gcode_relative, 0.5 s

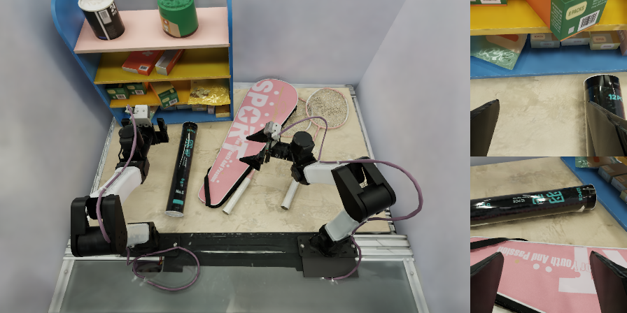R 306 -25 168, 27 96 -1, 96 -27 2, 85. L 399 320 168, 97 1 -24, 1 -100 3, 85. Camera -166 10 954, 49 0 -87, 1 -100 0

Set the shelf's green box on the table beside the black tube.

T1 G91 G1 X0.0 Y0.0 Z0.0 A0.0 B0.0 C0.0 S86.0
T2 G91 G1 X0.5 Y-0.4 Z-0.9 A-0.1 B0.3 C0.1 S86.0
